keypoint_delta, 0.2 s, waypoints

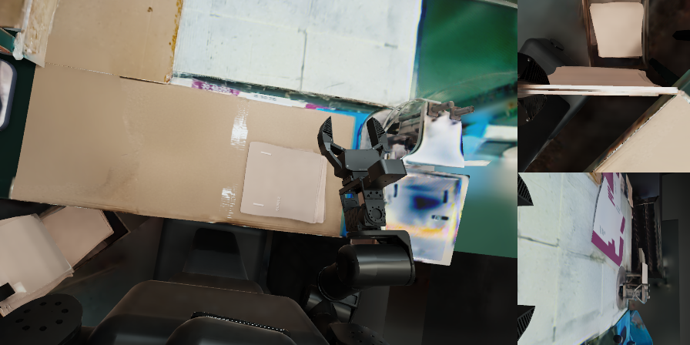R 292 612 130, -1 31 95, 100 2 1, 94. L -441 691 -253, 26 95 17, 81 -31 49, 7. Camera 808, 15 99 0, 99 -15 0

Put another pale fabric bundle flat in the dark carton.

L503559507468512480479502485
